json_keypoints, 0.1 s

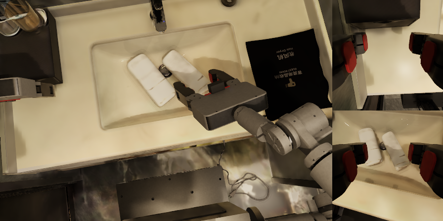R 476 -139 537, 55 19 -82, 20 -98 -10, 106. L 525 399 552, 21 -1 -98, -11 -99 -1, 106. Camera 214 7 1536, 18 -3 -98, -17 -99 0
{"right": {"points": [410.6, -161.8, 635.0, 463.6, -77.5, 543.1, 488.6, -200.4, 531.1]}, "left": {"points": [499.6, 400.2, 669.4, 518.4, 336.0, 551.5, 532.0, 461.3, 552.9]}}

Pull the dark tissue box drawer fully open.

{"right": {"points": [412.9, -163.6, 634.1, 466.0, -79.7, 542.0, 490.6, -202.4, 530.1]}, "left": {"points": [498.6, 398.0, 668.2, 516.9, 333.4, 550.5, 530.8, 458.6, 551.4]}}
